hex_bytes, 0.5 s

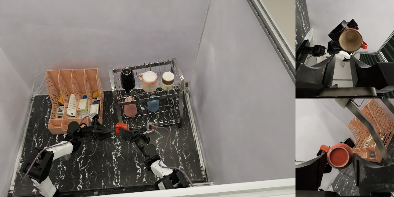R -125 1138 599, -57 -32 75, 29 78 55, 60. L -208 1168 591, 98 -3 21, -6 -98 19, 33. Camera 1419, 0 82 57, 100 0 0

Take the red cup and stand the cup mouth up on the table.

7C97367C77D988C90AC727CF8048697CB7F17E59E7
